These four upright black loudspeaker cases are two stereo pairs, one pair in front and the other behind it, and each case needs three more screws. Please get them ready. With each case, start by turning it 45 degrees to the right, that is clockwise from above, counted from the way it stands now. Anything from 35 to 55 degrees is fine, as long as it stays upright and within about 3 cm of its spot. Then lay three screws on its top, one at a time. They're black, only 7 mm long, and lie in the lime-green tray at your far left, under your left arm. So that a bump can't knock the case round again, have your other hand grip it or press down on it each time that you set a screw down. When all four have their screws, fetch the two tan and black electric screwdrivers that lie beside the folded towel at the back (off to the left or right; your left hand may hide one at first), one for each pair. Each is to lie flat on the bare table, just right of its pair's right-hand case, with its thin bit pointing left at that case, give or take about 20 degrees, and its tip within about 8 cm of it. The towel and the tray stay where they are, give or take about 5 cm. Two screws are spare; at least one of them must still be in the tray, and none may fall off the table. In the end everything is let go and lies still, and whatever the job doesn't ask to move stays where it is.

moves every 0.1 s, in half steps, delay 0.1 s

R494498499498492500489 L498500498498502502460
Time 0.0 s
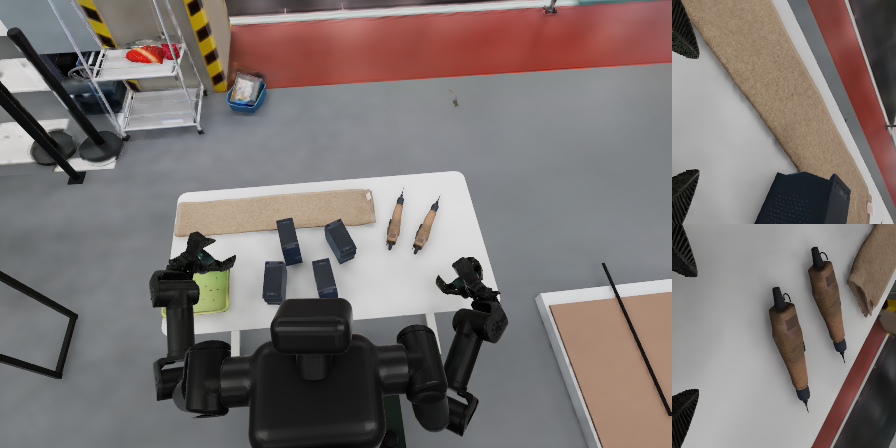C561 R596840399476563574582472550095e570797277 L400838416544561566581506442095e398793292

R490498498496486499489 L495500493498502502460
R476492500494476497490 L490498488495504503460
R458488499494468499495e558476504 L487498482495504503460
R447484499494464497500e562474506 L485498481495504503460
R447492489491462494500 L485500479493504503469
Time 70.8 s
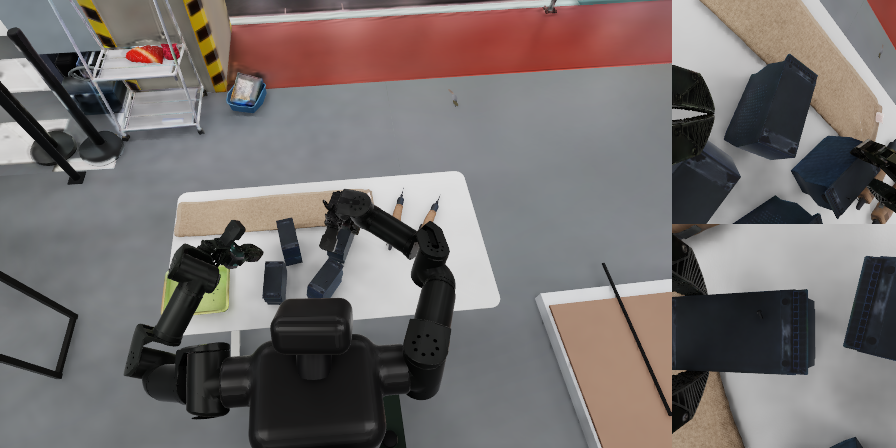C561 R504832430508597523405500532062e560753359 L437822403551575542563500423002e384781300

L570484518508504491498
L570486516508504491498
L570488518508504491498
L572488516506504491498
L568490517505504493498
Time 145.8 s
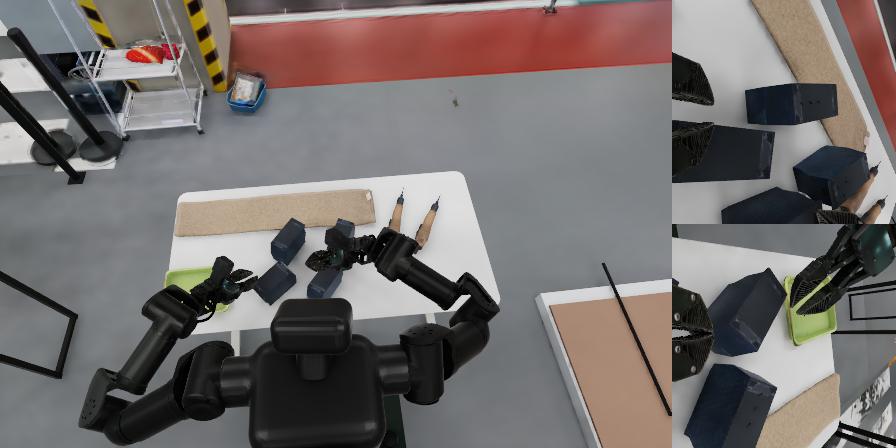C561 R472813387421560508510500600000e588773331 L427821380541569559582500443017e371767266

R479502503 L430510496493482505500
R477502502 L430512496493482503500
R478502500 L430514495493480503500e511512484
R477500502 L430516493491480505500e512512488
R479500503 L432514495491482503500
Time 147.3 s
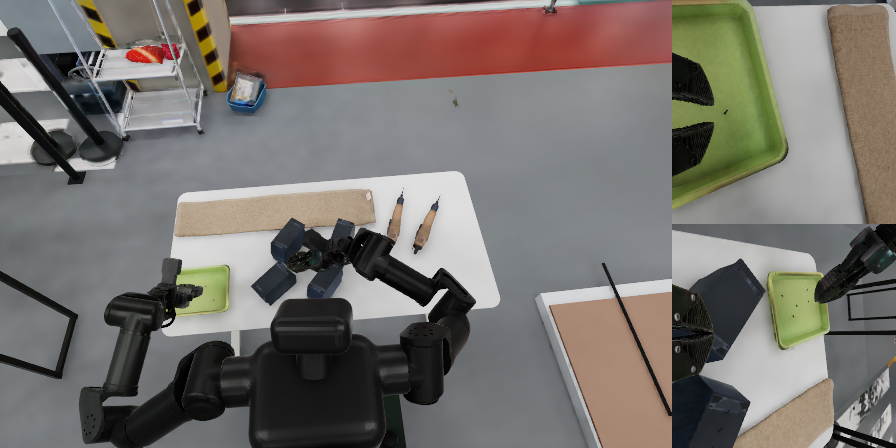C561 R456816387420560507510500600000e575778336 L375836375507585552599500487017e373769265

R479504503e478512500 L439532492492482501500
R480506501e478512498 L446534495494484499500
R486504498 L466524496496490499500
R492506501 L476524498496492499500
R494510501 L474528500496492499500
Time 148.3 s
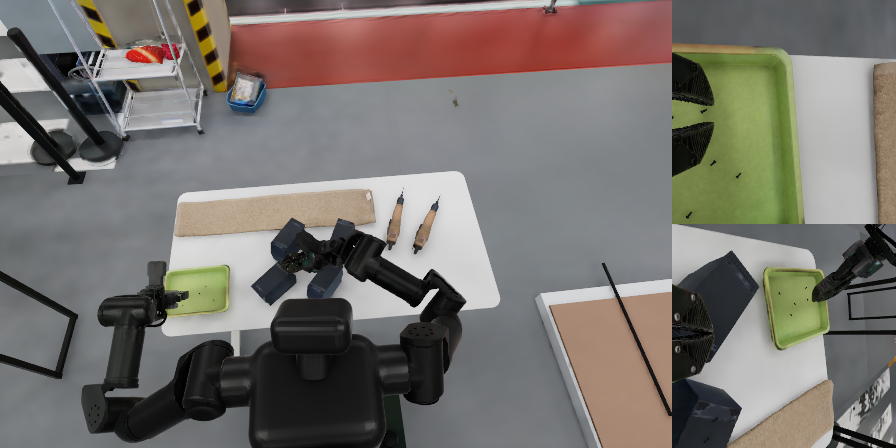C561 R451819387421560508510500600000e571781336 L361849373499589546600499503017e373771269

R498506500 L496516499500498500500
R498506498 L496512499
R498506498 L500516498
R498504500 L500516498
R500504500 L500514498
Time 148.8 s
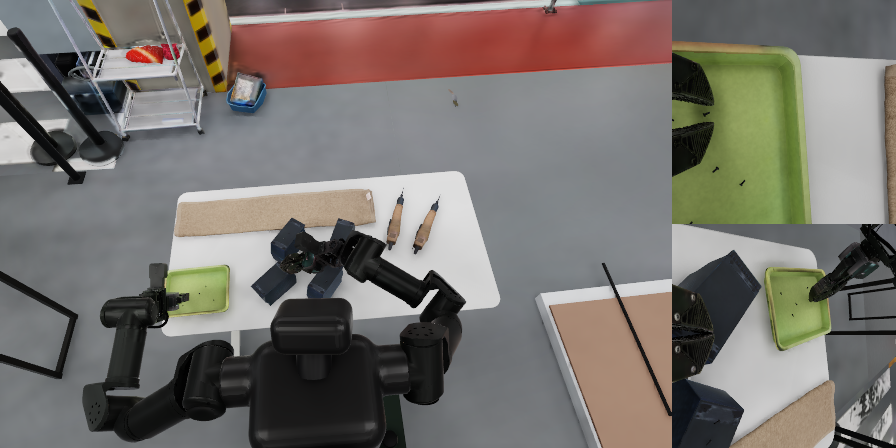C561 R451820387421560508510500600000e571781336 L360852373498589546600500504017e373771270

L498506500
hold
hold
hold
R500506500 L500502500498498500483
R500512500 L500502500498498500483
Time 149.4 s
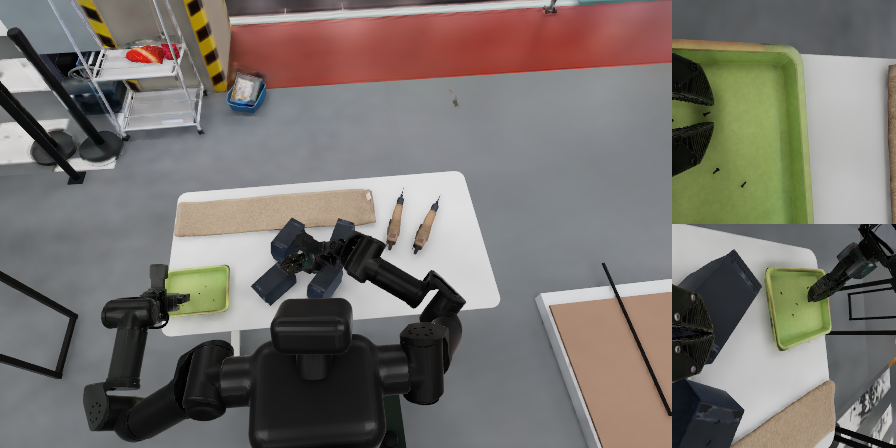C561 R451820387420560508510500600000e571781336 L360852373498589546600500504011e373771270

R500516498 L500504498500500500490
R500516498 L500504498
R500516500 L501504496
R500510500 L501504496
R500506498 L501504496
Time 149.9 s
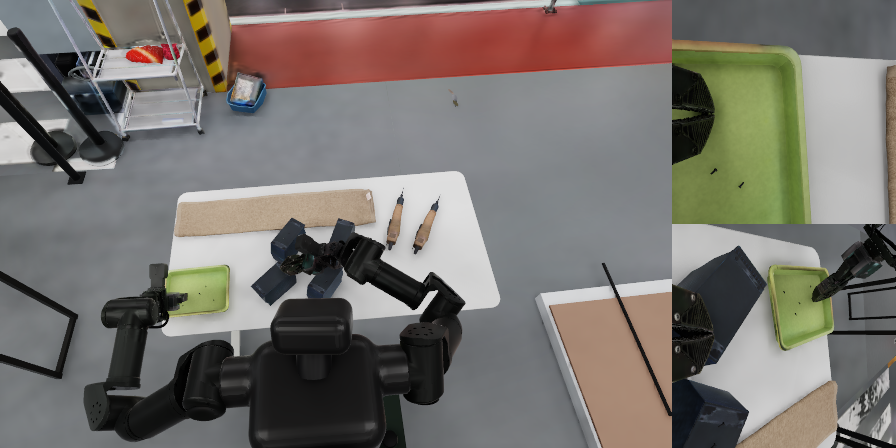C561 R451823388420560508510499600000e570782335 L360852374499589546600499504002e373771270

R503506496 L501504496
R503506496 L501504496
R502506498 L501504496
R502506498 L501504496
R502506498 L501504496
R502506498 L501504496
R502506498 L501504496
R502506498 L505486497498502502499
R502506498 L507468497500506502499
R502506498 L525456506502512500499
R502506498 L541456509502516500499
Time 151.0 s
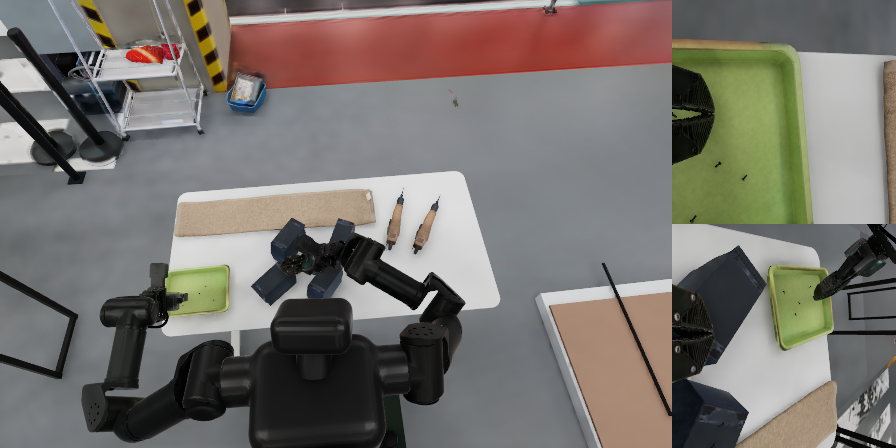C561 R451823387420560508509499600000e570782335 L363848373500589546600500500002e373770269

R502506498 L557462509504520499499
R502506498 L561464508504522501499
R502506498 L564466506504522501499
R502506498 L565466509504522501499
R502506498 L566470507502522500499
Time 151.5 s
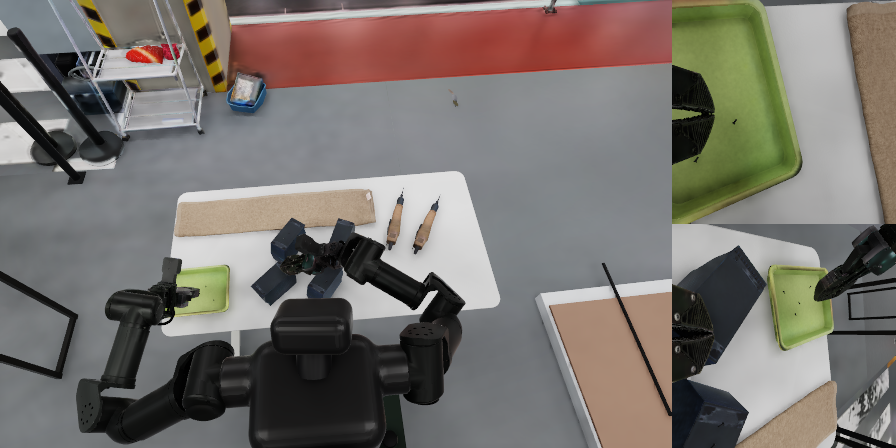C561 R451823387420560508509499600000e570782335 L378839375509587548598500481002e370766269

R502506498 L568470507502522498499
R502506498 L567470509504522499499
R502506498 L567470509504522499499
R502506498 L567470509504522499499
R502506498 L567470509504524501500
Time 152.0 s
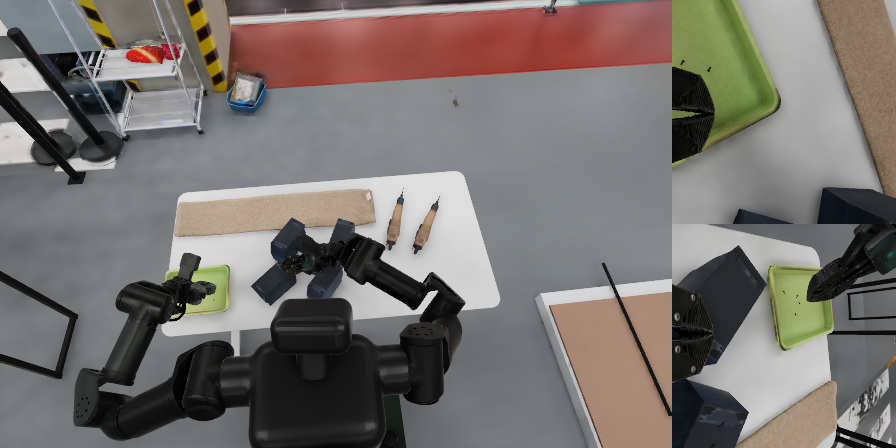C561 R451823387420560508509499600000e570782335 L395833377520586548593499463000e368763272

R502506498 L567472509502524500500
R502506498 L567472509502522498500
R502506498 L567474509504522499500
R502506498 L569474509504524499500
R502506498 L567474509504524499500
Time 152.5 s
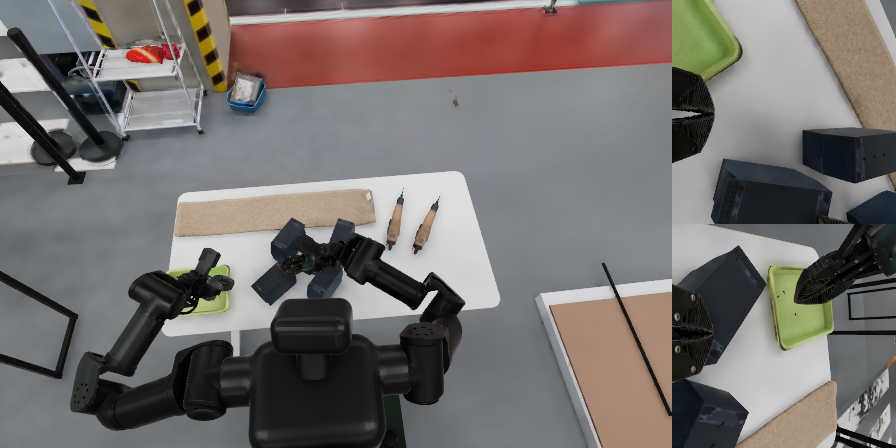C561 R451823387420560508509499600000e570782335 L414827378531584544583499444000e366761278

R502506498 L565474513504522501500
R502506498 L567476511504522501500
R502506498 L569474511504522499500
R502506498 L569478509504522499500
R502506498 L565480511504520499500
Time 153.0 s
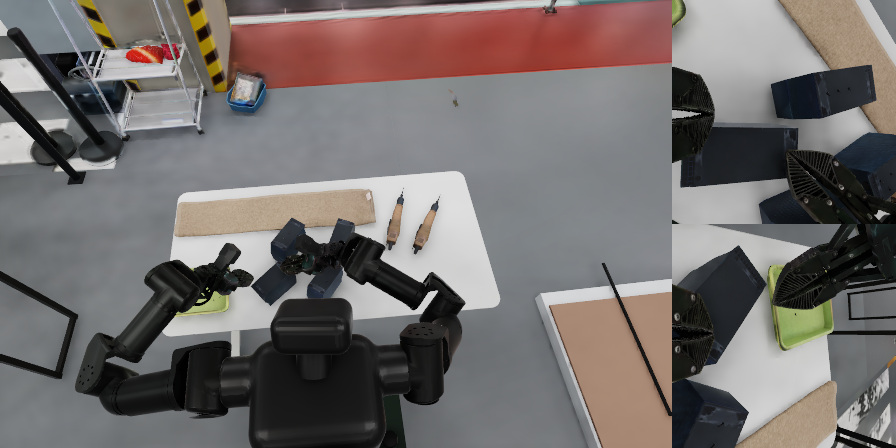C561 R451823387420560508509499600000e570782335 L431822380540583539570499429000e367761287

R502506498 L541484509502512498500
R502506498 L535488508502510498500
R502506498 L535492508502512500500
R502506498 L537492506502512498500e504496527
R502506498 L527492507502508498500e501494520
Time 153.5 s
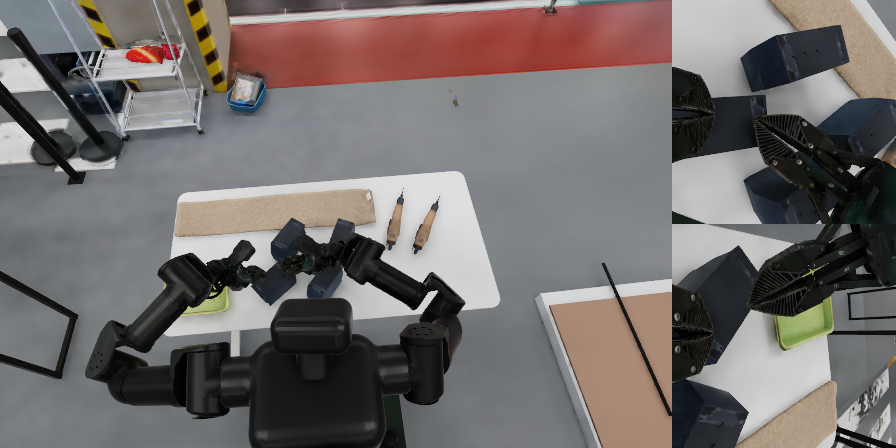C561 R451823387420560508509499600000e570782335 L442820381547581536562499421000e369763294

R502506498 L514502502502506500500
R502506498 L512508504502506500500
R502506498 L508510501500506502500
R502506498 L508508503500506502500
R502506498 L507502505
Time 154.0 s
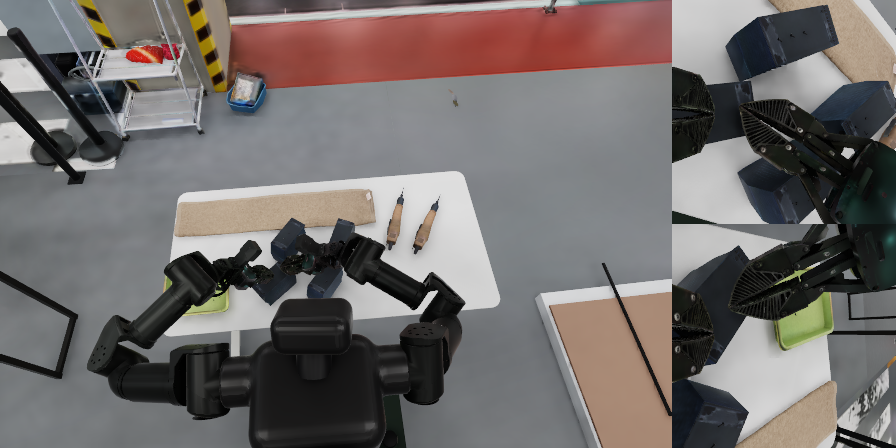C561 R451823387420560508509499600000e570782335 L446822381548581533557500418000e369763296

R502506498 L501506504
R502506498 L499510504
R502506498 L498510500
R502506498 L500504500
R502506498
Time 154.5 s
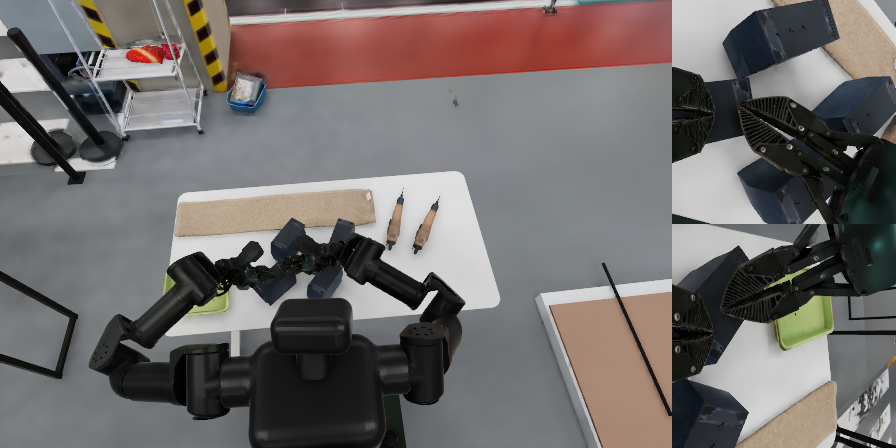C561 R451823387420560508509499600000e570782335 L446824381549581533556500417000e369763297

R502506498
R502506498
R502506498
R502506498
R502506498
R502506498
R502506498 L500500500500500500517
R502506498 L500500500500500500517
R502506498 L498480500500498500514
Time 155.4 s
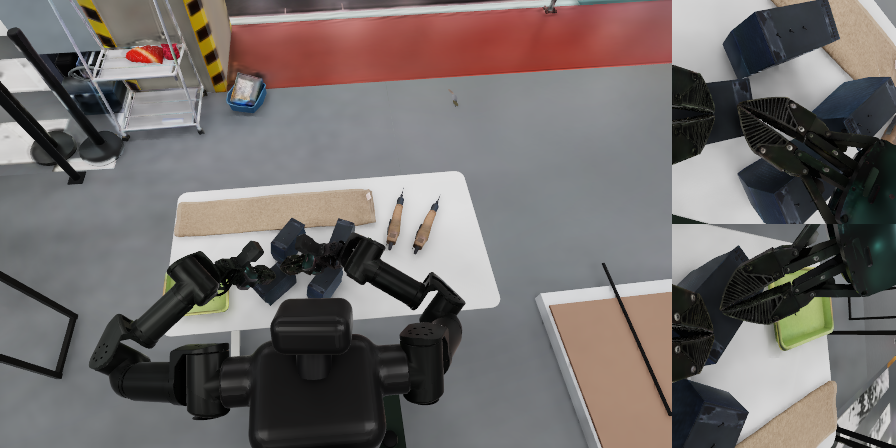C561 R451823387420560508509499600000e570782335 L446823381548581533557499418013e369762297

R502506498 L496462499500498500506
R502506498 L478454500502496500500
R502506498 L456460495500490502500
R502506498 L435484489497488506500
R502506498 L431502489497488506500
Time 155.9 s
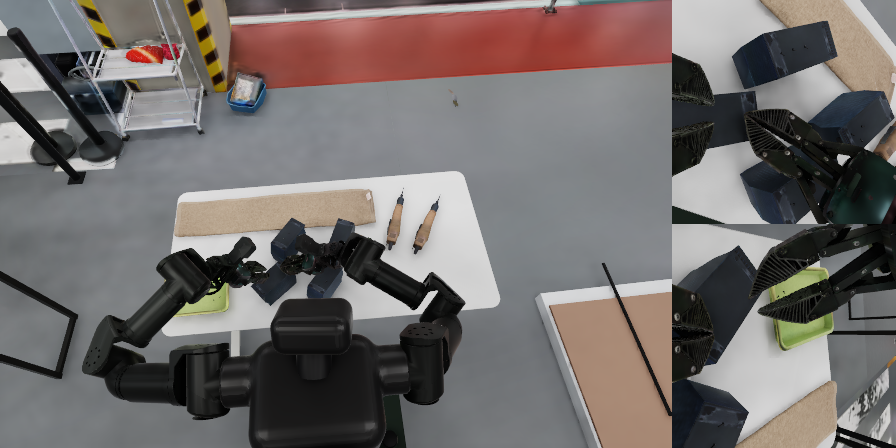C561 R451823387420560508509499600000e570782335 L436816380544582535563500422016e366757293

R502506498 L429518486495488505500
R502506498 L429524486495488503500
R502506498 L432530483495488503500
R502506498 L430536482495488505500
R502506498 L434538481495488505500
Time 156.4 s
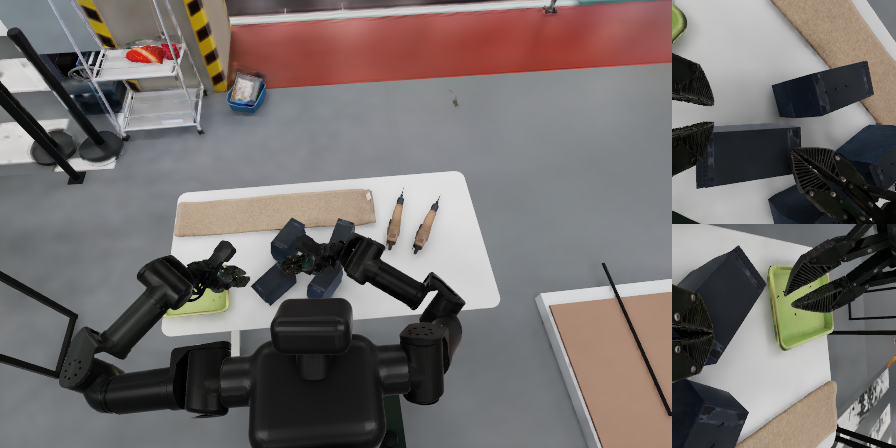C561 R451823387420560508509499600000e570782335 L419822378538584538571500429016e362749284

R502506498 L436540483495488505500
R502506498 L438542482493488503500
R502506498 L440544484493488503500
R502506498 L442548484493488503500
R502506498 L443548487495490503500
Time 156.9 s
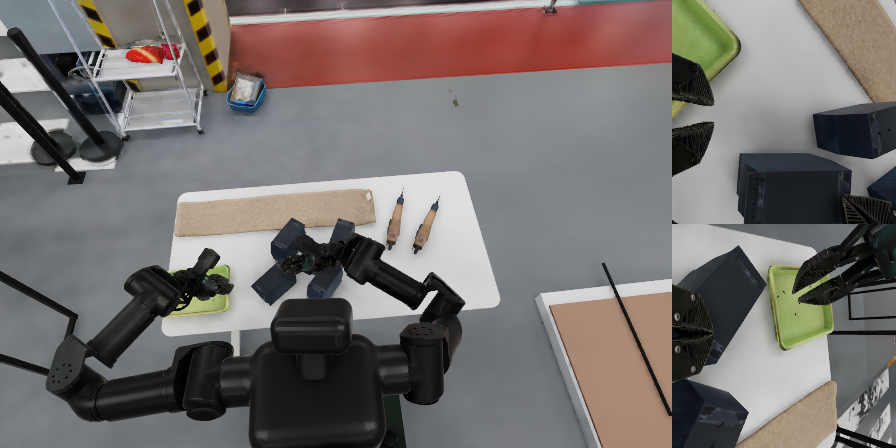C561 R451823387420560508509499600000e570782335 L405831375532587538577500437016e360744279

R502506498 L450550486495490503500
R502506498 L456552487495490503500
R502506498 L475534492498494502500
R502506498 L483530495498496500500
R502506498 L482534497498496500500
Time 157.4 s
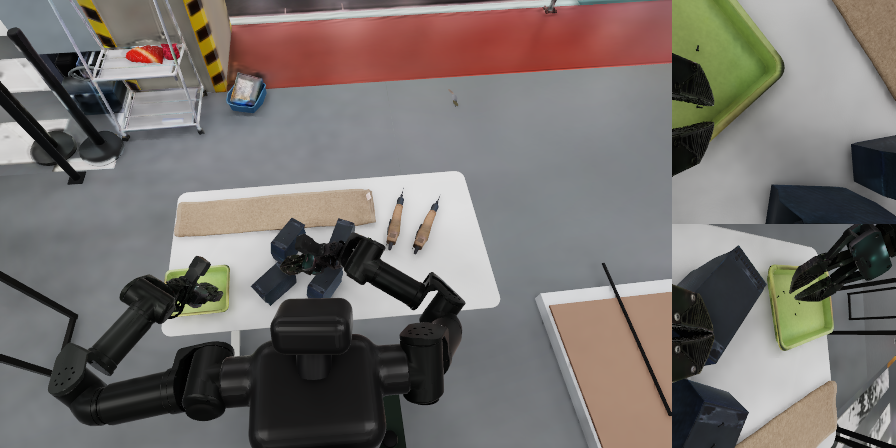C561 R451823387420560508509499600000e570782335 L395843373527589538582500442016e361747277

R502506498 L485536493498494500500
R502506498 L492522497
R502506498 L496518499
R502506498 L498520500
R502506498 L502518498498500500500
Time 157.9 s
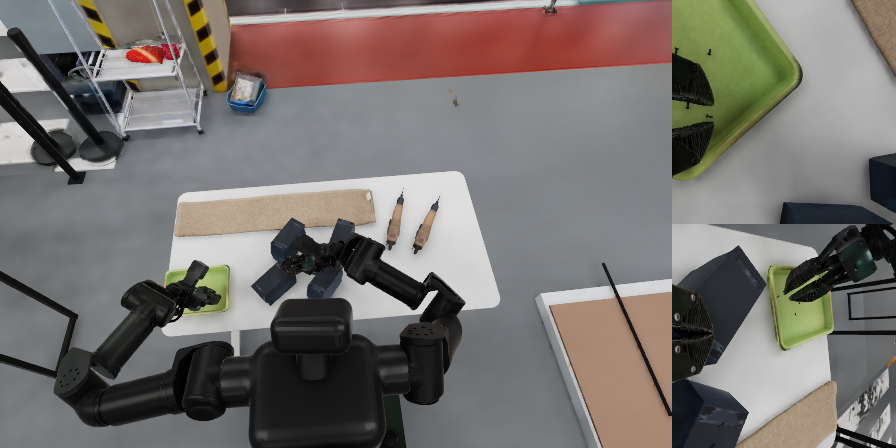C561 R451823387420560508509499600000e570782335 L393849372526589538583500444016e362750277

R502506498 L502516500
R502506498 L502512502
R502506498 L502512500
R502506498 L502512500
R502506498 L502510500
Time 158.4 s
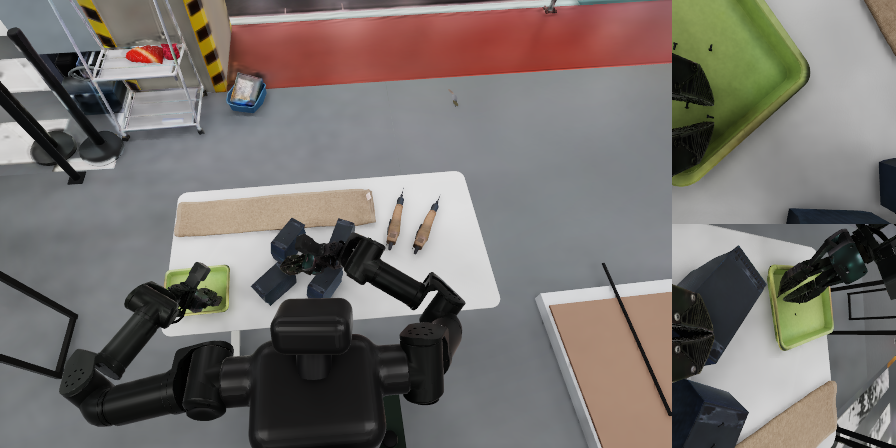C561 R451823387420560508509499600000e570782335 L393852373525589538583500444016e363753277

R502506498 L502506500
R502506498 L502504498
R502506498 L503502496
R502506498 L501502496
R502506498 L501502496
R502506498 L501502496
R502506498 L501502496
R502506498 L501502496
R502506498 L501502496500498500483
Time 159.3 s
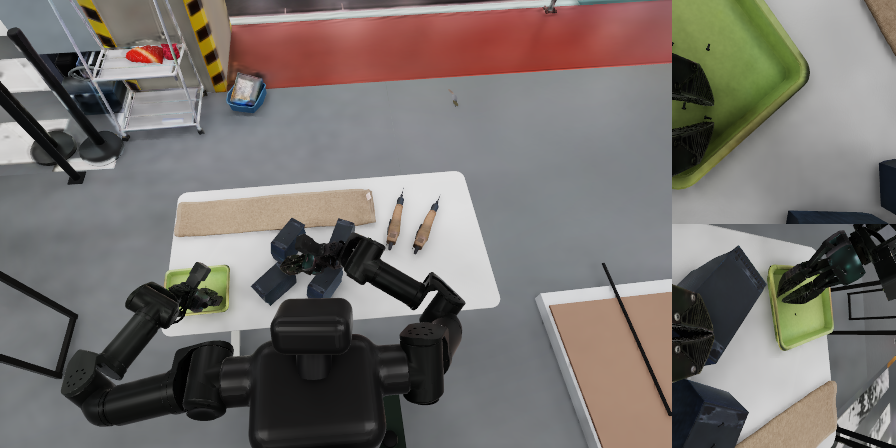C561 R451823387420560508509499600000e570782335 L393852373526589538583500444017e363754277

R502506498 L501502496500498500483
R502506498 L498504498500500502490
R502506498 L496504497
R502506498 L496504497
R502506498 L496504497
